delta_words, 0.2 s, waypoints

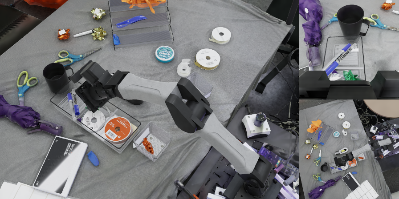R -201 1095 666, -54 78 32, 59 8 81, 43. Camera 1151, 0 85 53, 100 0 0

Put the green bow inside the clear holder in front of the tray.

R close 11
